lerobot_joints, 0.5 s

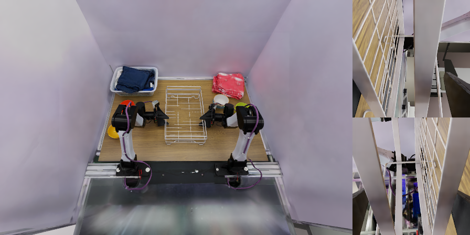R joints 0 118 40 49 -82 61, 306 -132 82, 13 99 -6, -2 -6 -100, 85. L joints -6 122 44 62 81 -72, 309 98 85, 4 -100 -5, -1 -5 100, 85. Camera -165 49 952, 49 -1 -87, -1 -100 1
{"right_j1.pos": -0.4, "right_j2.pos": 117.8, "right_j3.pos": 40.0, "right_j4.pos": 48.9, "right_j5.pos": -82.2, "right_j6.pos": 61.5, "right_grip.pos": 100, "left_j1.pos": -6.0, "left_j2.pos": 122.2, "left_j3.pos": 44.0, "left_j4.pos": 61.6, "left_j5.pos": 81.1, "left_j6.pos": -72.4, "left_grip.pos": 100}

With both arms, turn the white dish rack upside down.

{"right_j1.pos": -0.1, "right_j2.pos": 120.0, "right_j3.pos": 41.2, "right_j4.pos": 50.6, "right_j5.pos": -82.6, "right_j6.pos": 63.2, "right_grip.pos": 100, "left_j1.pos": -6.8, "left_j2.pos": 124.6, "left_j3.pos": 44.4, "left_j4.pos": 62.7, "left_j5.pos": 81.4, "left_j6.pos": -73.2, "left_grip.pos": 100}
